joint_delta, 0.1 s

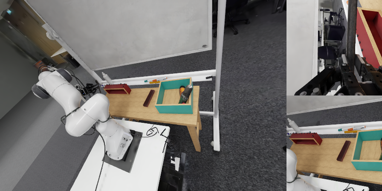R joints 66 47 8 -88 -60 70 50, 379 411 152, 57 -80 -18, -19 9 -98, 19. Camera -149 -564 700, 51 51 -69, 30 -86 -41

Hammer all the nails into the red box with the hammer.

R413401567402614646447481
